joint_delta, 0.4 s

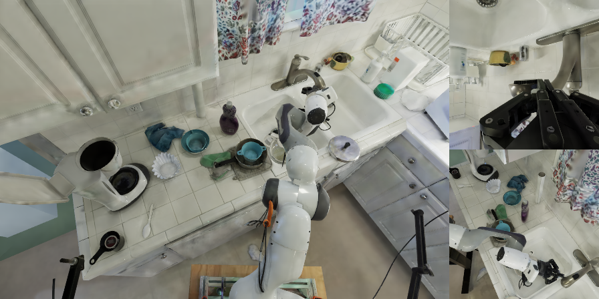R joints -15 63 -2 -51 20 180 -17, 936 -303 364, 87 -27 -40, 30 95 0, 0. Camera 67 134 1205, 51 2 -86, 2 -100 -1

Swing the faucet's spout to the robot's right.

R502507492510511497500501
